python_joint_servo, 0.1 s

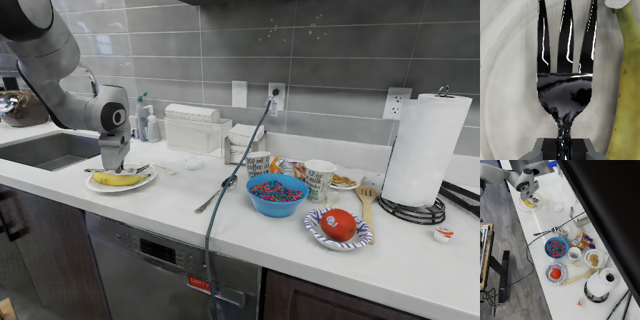R joints 41 37 2 -101 7 137 123, 473 461 34, -7 6 -100, -65 -76 0, 10. Camera 137 -371 400, 72 58 -38, 64 -77 1
arm.servo_j([0.724, 0.644, 0.035, -1.765, 0.114, 2.393, 2.155])
arm.gripper.move(0.010)

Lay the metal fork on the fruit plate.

arm.servo_j([0.723, 0.652, 0.036, -1.747, 0.115, 2.385, 2.150])
arm.gripper.move(0.002)
